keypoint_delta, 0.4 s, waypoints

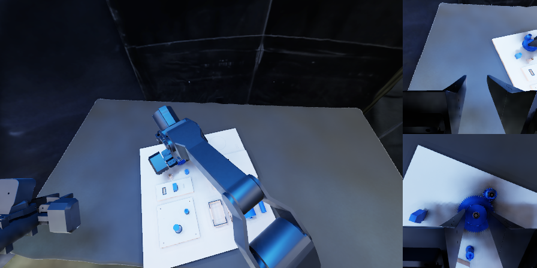R -102 530 282, -22 93 31, 83 0 56, 28. L -351 407 107, 2 75 67, 100 0 -2, 31. Camera 561, -3 82 57, 100 4 0

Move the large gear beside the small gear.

R500500500491500494509500506 L500500500504500500495500500
